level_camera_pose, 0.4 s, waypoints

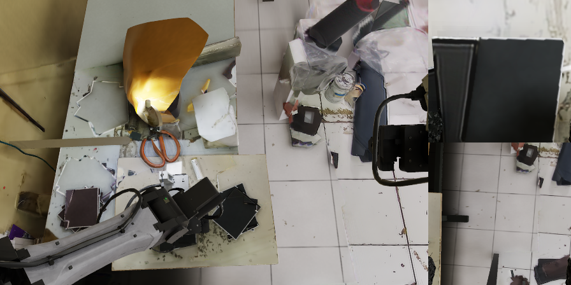R 309 494 211, -5 89 45, 100 2 5, 94. L -83 770 139, -3 98 20, 100 1 9, 90. Camera 799, 0 92 40, 100 0 0
R577624303495589545600502505094 L479693285497598520600501509090

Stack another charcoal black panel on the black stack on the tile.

R577623303 L478694284496598519600503508091
